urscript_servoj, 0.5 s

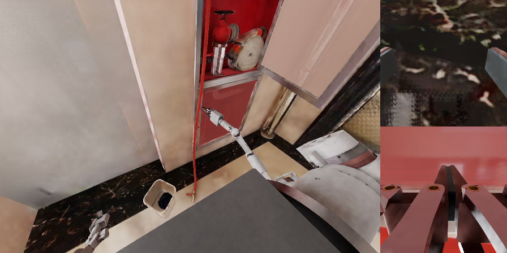R joints 109 -66 -85 -78 74 17 37, 763 -497 703, 100 7 -1, -1 0 -100, 0. L joints -109 -98 63 -16 24 -14 5, 644 405 131, 74 2 -67, 0 -100 -2, 78. Torso joints 257. Base. Head -29 41. Camera 102 -27 1220, 66 -35 -66, -47 -88 0
servoj([1.8955, -1.1579, -1.4755, -1.3699, 1.2985, 0.3002, 0.6516]) # right
rq_move(255) # right
servoj([-1.9026, -1.7047, 1.0959, -0.2805, 0.4112, -0.2505, 0.0937]) # left
rq_move(0) # left
set_torso([0.257])
set_base([0.000, 0.000, 0.0000])
set_head([-0.4983, 0.7192])

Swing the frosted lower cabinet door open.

servoj([1.8544, -1.1554, -1.4657, -1.4130, 1.3073, 0.3010, 0.6548]) # right
set_base([0.000, 0.000, -0.0031])
set_head([-0.4968, 0.7208])
